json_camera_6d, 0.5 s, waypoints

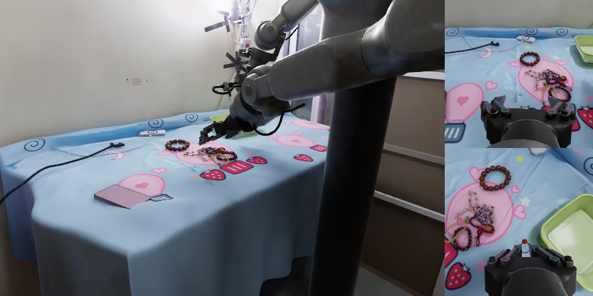R 61 -122 1153, -32 88 35, 11 -33 94, 17. L -25 -21 856, -44 33 84, 83 -21 52, 89. Camera 391, 0 -94 -35
{"right": {"position": [0.061, -0.122, 1.153], "rotation": [-0.942, -0.336, -0.006, 0.112, -0.331, 0.937], "gripper": 0.017}, "left": {"position": [-0.025, -0.021, 0.856], "rotation": [-0.348, -0.920, 0.179, 0.828, -0.213, 0.518], "gripper": 0.089}}

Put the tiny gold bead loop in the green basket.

{"right": {"position": [0.059, -0.165, 1.267], "rotation": [-0.941, -0.339, -0.008, 0.116, -0.343, 0.932], "gripper": 0.010}, "left": {"position": [-0.025, -0.021, 0.856], "rotation": [-0.349, -0.920, 0.179, 0.828, -0.214, 0.518], "gripper": 0.089}}
